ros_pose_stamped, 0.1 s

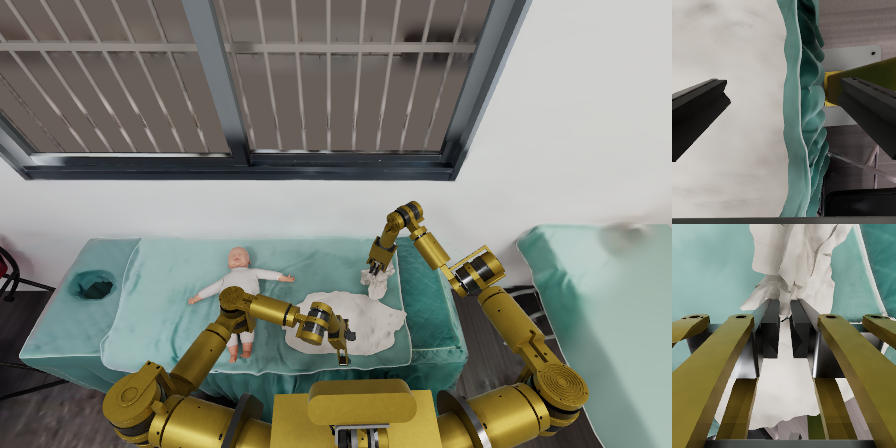R 554 -149 163, 10 6 -99, -50 -86 -10, 8. L 270 -30 83, -1 -26 -97, -100 7 -1, 90. Camera -87 47 1286, 62 -3 -78, -3 -100 1
right_pose: {position: {x: 0.5541, y: -0.1490, z: 0.1628}, orientation: {x: -0.963, y: 0.263, z: -0.038, w: 0.041}}
right_gripper: {position: 0.0085}
left_pose: {position: {x: 0.2699, y: -0.0298, z: 0.0835}, orientation: {x: 0.675, y: -0.726, z: 0.092, w: 0.092}}
left_gripper: {position: 0.0898}

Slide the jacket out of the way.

right_pose: {position: {x: 0.5529, y: -0.1490, z: 0.1487}, orientation: {x: -0.962, y: 0.264, z: -0.040, w: 0.050}}
right_gripper: {position: 0.0000}
left_gripper: {position: 0.0910}
